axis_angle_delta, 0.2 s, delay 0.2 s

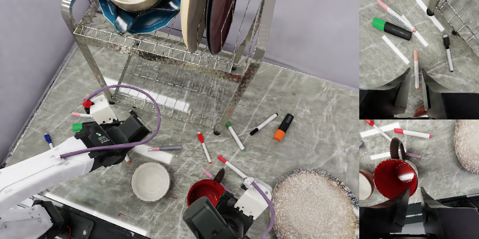R 185 -127 137, 55 -11 -83, -19 -98 0, 28. L 284 243 70, 43 50 -75, 75 -66 -2, 27. Camera 169 -9 760, 32 11 -94, 33 -94 0

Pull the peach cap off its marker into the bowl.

right gripper: 2.8
left position: 0.8 0.6 0.3; rotation: -0.56 0.28 0.78 3.0; gripper: 2.7
